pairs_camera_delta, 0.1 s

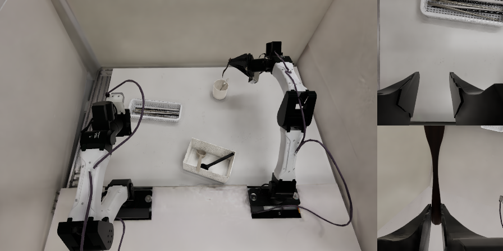R 194 -282 973, -86 -5 51, -21 94 -26, 12. L -260 1 849, -2 -31 95, 100 -2 2, 45. Camera 951, 0 -49 -87

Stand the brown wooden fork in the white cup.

R: position x=-10 y=+23 z=+31 rotation rx=-5.0 ry=-2.4 rz=-0.4 grip=-12 | L: position x=+0 y=+0 z=+0 rotation rx=+0.0 ry=+0.1 rz=+0.0 grip=+1
